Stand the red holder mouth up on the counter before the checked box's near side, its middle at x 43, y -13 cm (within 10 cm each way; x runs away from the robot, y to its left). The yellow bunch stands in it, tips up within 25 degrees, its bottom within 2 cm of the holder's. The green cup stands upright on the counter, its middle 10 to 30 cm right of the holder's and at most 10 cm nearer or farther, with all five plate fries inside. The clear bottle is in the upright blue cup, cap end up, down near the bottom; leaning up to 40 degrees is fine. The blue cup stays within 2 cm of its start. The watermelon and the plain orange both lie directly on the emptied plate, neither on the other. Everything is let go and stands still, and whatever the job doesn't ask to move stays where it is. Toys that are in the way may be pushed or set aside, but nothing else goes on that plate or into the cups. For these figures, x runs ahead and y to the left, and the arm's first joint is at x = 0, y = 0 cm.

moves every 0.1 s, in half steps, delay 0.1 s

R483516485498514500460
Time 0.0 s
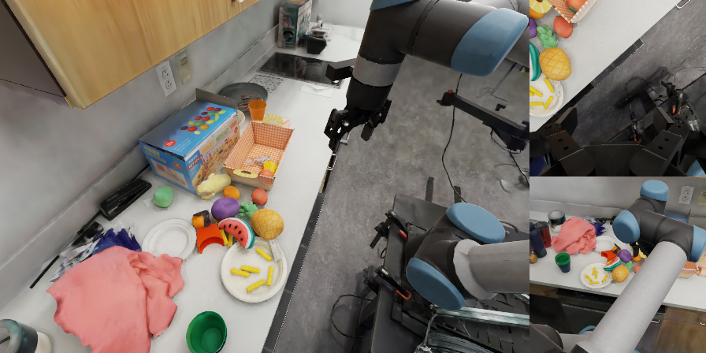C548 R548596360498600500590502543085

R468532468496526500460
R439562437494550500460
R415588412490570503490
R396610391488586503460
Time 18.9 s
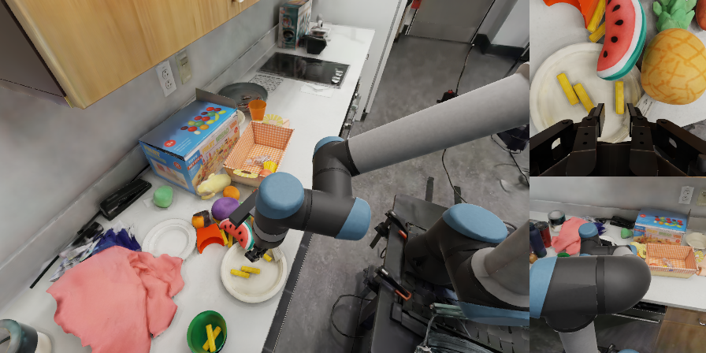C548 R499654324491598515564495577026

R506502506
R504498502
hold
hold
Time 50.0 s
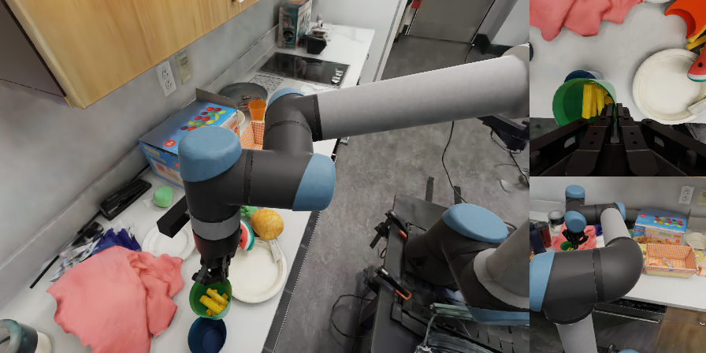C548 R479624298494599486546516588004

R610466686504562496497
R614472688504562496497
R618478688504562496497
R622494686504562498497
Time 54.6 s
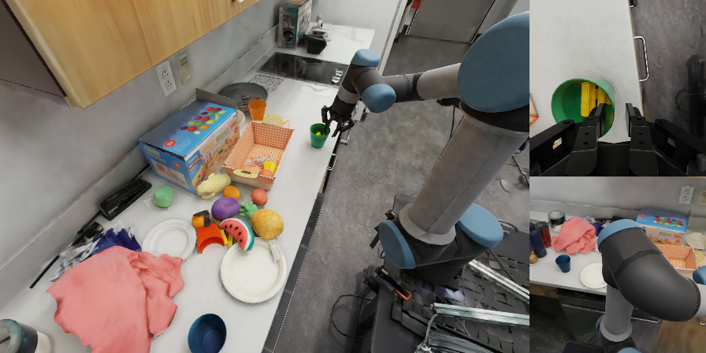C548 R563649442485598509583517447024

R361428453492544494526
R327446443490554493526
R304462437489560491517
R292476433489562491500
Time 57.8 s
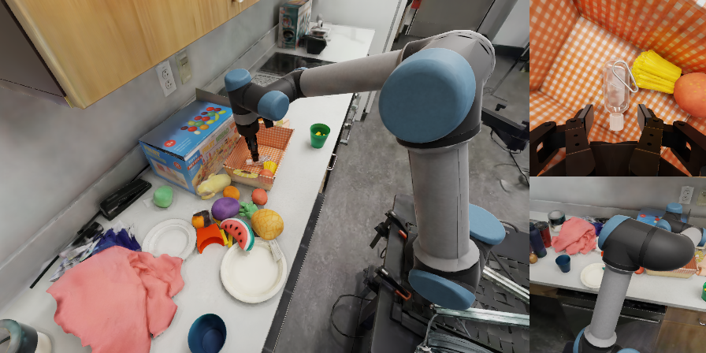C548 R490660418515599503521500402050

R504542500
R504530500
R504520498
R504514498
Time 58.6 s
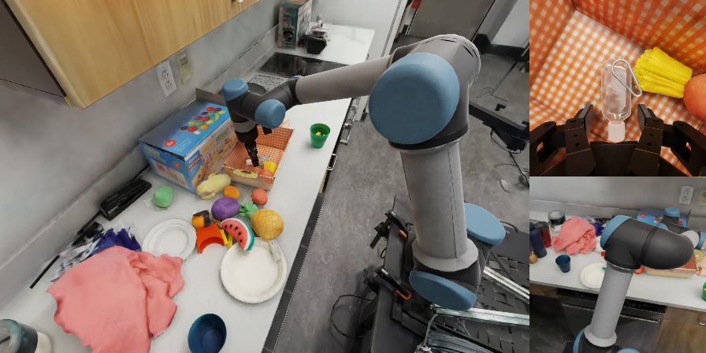C548 R490664419517598504521500402050

R502504498
R502502500500500500460
R502502500500500500469
R502502500500500500470
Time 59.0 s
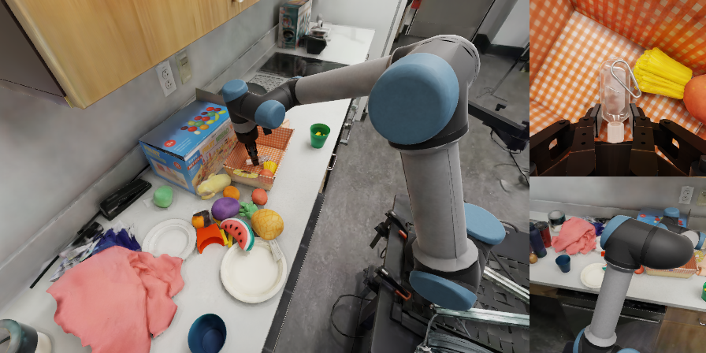C548 R491665418517598504521500402031

R503492514497500512470
R504484528493500524490
R506474540492500534490
R509464550490500543490
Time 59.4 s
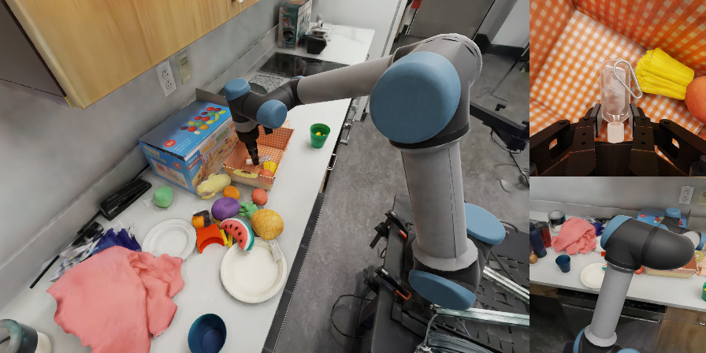C548 R491664420512599502521500402031

R513446551487500559490
R517430551486500571490
R521412549483500587490
R525398549481500599490
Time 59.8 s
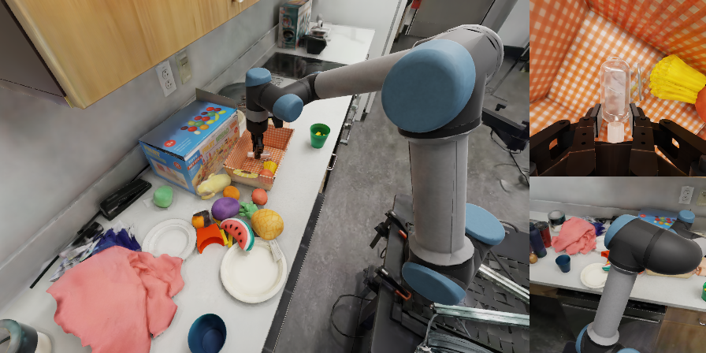C548 R492659425488599496521498402030

R530370542480502607490
R536344536480502611490
R536318528483502599490
R533300520487502585490
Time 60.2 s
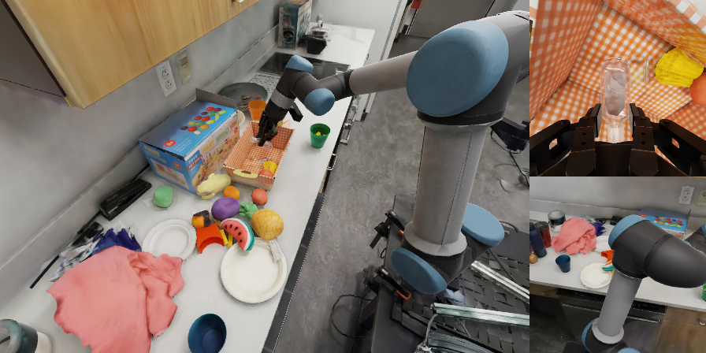C548 R496645430447584487521498402030

R520300493491502561490
R508306468496502538490
R489356410497502524490
R477406363499502516490
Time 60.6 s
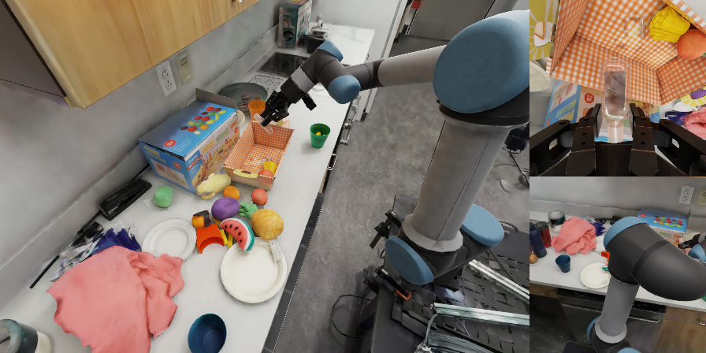C548 R497623428429568484521499402030

R464450326501502514490
R457480300501502512490
R454496288501504512490
R454504282501504512490
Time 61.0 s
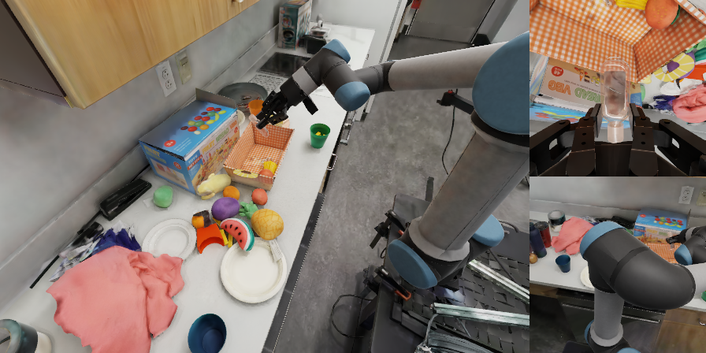C548 R494618410426565485520499402030

R454508280499504512490
R454510278499504512490
R454510278499504512490
R454510278499504512490
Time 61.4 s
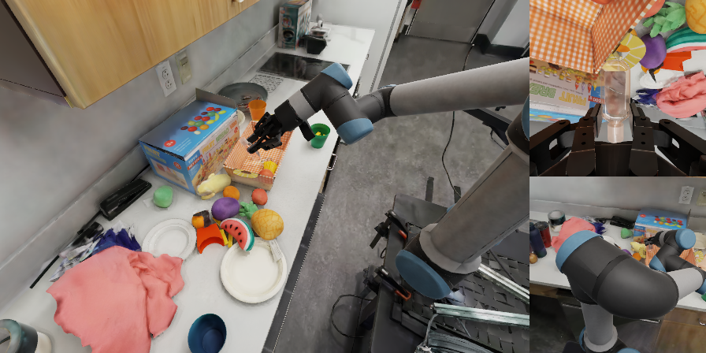C548 R488620384423562485518499402030

R454510278501504512490
R454510278501502512490
R454512278501502512490
R454514278499502512490
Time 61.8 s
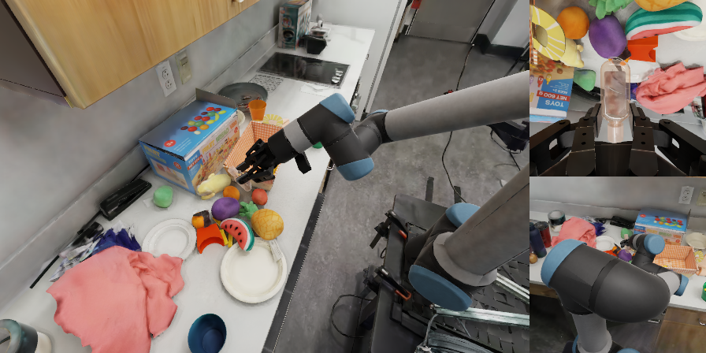C548 R482622357420559487517500401030

R454514278499504512490
R454514278499504512490
R452514276499504512490
R452514276499504512490
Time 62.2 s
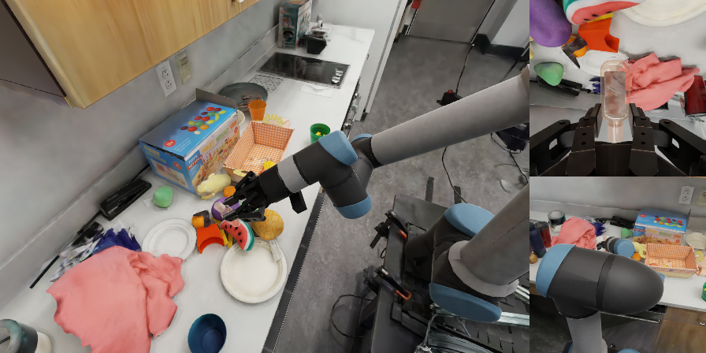C548 R475625327417555488515500401030

R452514276497504512490
R452514278497504512490
R452512280497504512490
R452512282499504512490
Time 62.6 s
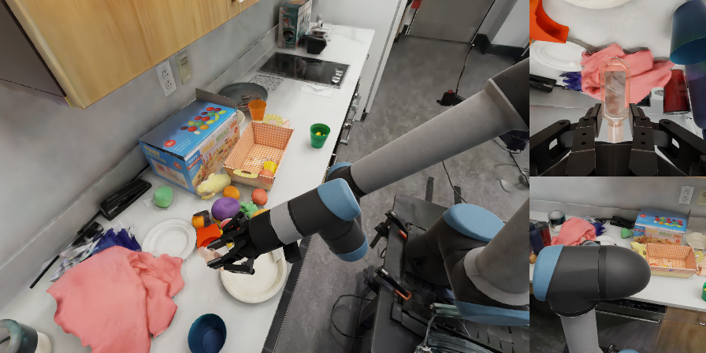C548 R469628301415551489513500401030

R458520314499502510490
R466526346498502508490
R476522397498500506490
R485514437
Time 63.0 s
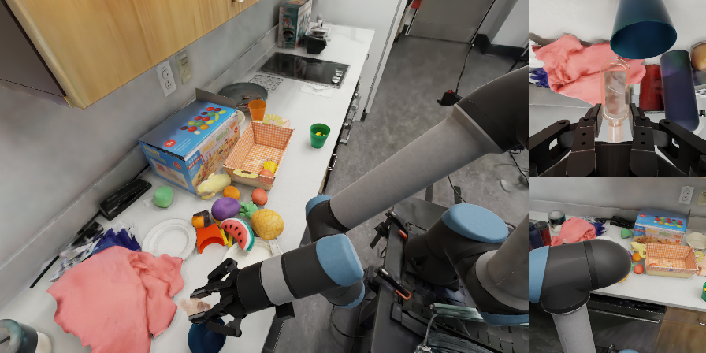C548 R465630281413549489512500401030

R490506466
R493498484
R496496492
R496494496
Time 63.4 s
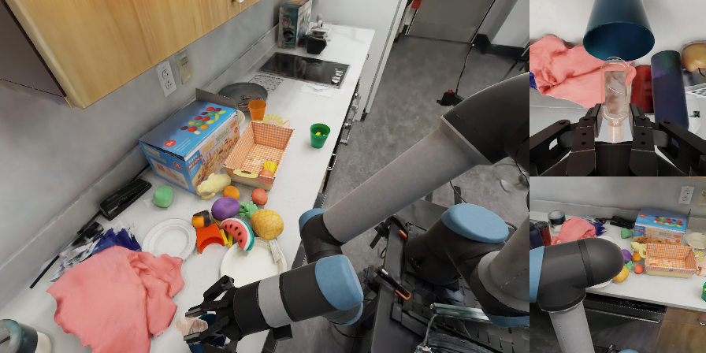C548 R464632275413548489512500401030

R498494500
R498496502
hold
hold
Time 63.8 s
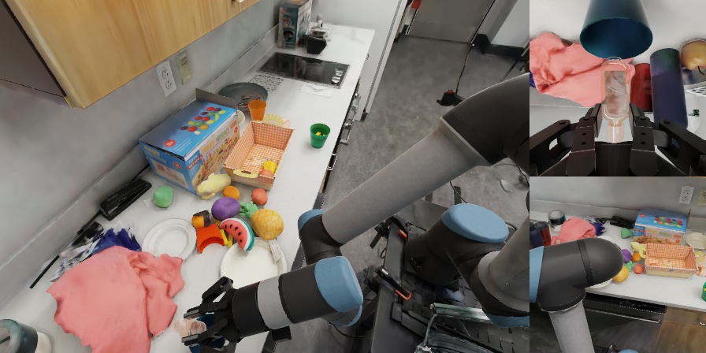C548 R464632275413547489513500401030

hold
R508520502
R514540499
R520570499
R526594501
R524596501
R524592501
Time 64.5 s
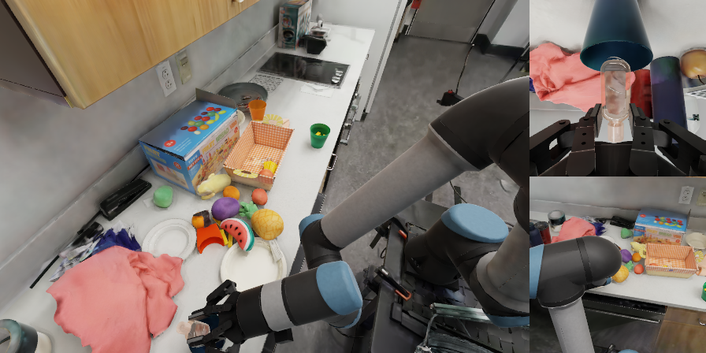C548 R465640275412547489513500401030

R520574499
R516560499
R512542499
R508528498
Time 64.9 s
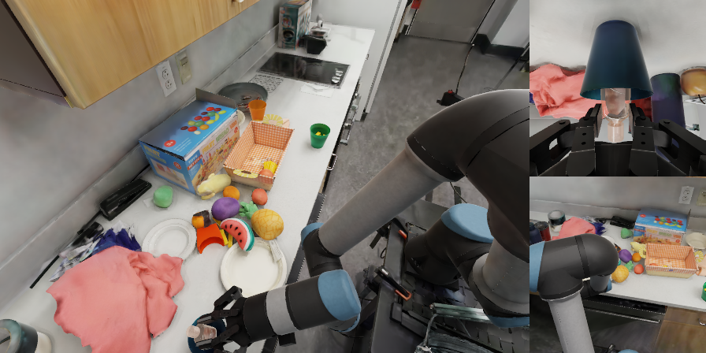C548 R467647275412547489513500401030

R506518498500502498514
R506512498500502498514
R506508498500502498514
R504508498500500500514
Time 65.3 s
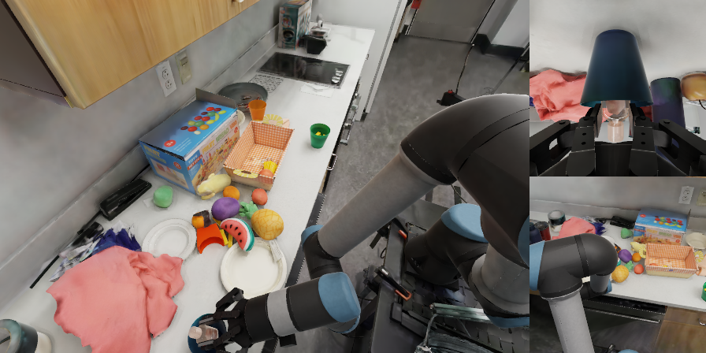C548 R468649275412547489512500401030

R504506498500500500513
R502506498
R502502500
hold
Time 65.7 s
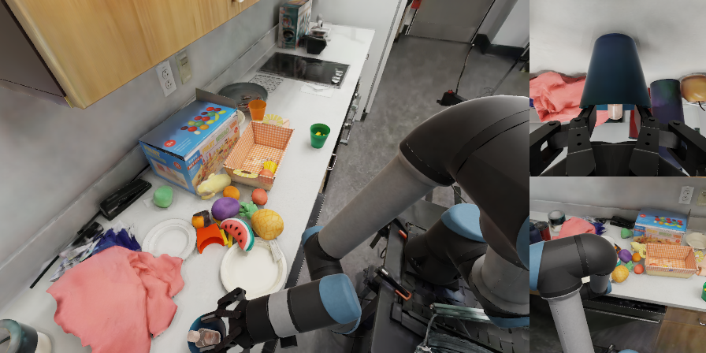C548 R468650275412547489512500401044

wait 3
R512478507
R525456513
R535448558495514478523
R540446602488530457523
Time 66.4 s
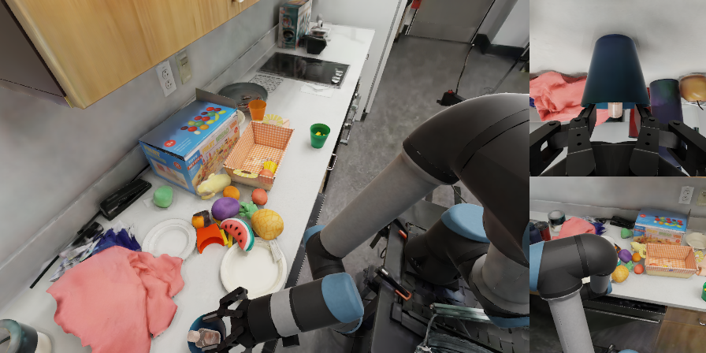C548 R470647276413548489512500401044

R536466650482544435523
R532484685478556419523
R529498705475562411514
R528504715473566407500
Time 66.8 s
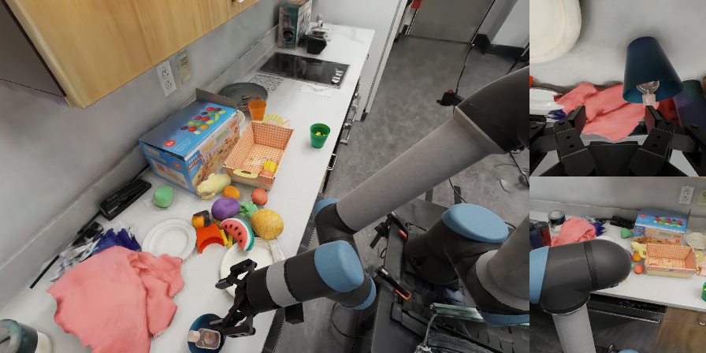C548 R473645294429570500492492401067

R526506719473566405500
R526506721473568405500
R524504717473566407500
R524502715473566407500
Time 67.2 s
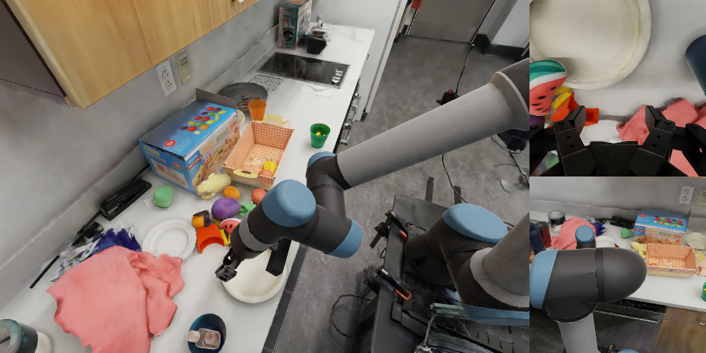C548 R476647320463593506461491408067

R522510679476556423500
R518520647481546437500
R513518599488530459500
R507514562493518474500
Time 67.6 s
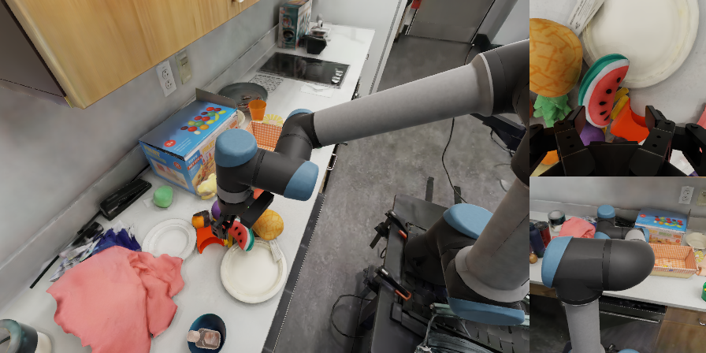C548 R478648339492600502442497419067

R504508536495510486500
R501502520498506492500
R501500512
R498498508
